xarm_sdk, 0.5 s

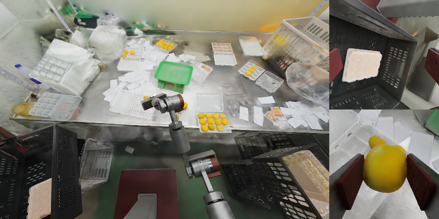R 744 -86 132, 62 27 -74, 40 -91 0, 40. L 398 591 167, -52 -50 -70, -51 -48 72, 84. Camera 333 -175 764, 46 -1 -89, -2 -100 0
right.set_servo_cartesian([743.8, -86.2, 131.8, 179.7, -42.4, 24.1])
right.set_gripper_position(409)
left.set_servo_cartesian([398.2, 590.7, 166.9, 134.3, -0.4, -46.5])
left.set_gripper_position(849)

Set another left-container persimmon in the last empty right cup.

right.set_servo_cartesian([727.0, -307.7, 118.5, 175.4, -35.1, 3.3])
right.set_gripper_position(381)
left.set_servo_cartesian([398.4, 590.8, 166.8, 134.3, -0.4, -46.5])
left.set_gripper_position(848)
